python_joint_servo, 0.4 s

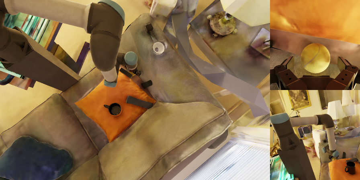R joints -137 11 81 -183 -90 115, 274 437 59, 0 0 -100, -95 -31 0, 85. Camera 571 236 1350, -13 10 -99, 61 79 0
arm.servo_j([-2.389, 0.200, 1.419, -3.186, -1.573, 2.006])
arm.gripper.move(0.085)

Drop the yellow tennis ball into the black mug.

arm.servo_j([-2.389, 0.208, 1.409, -3.183, -1.573, 2.006])
arm.gripper.move(0.075)
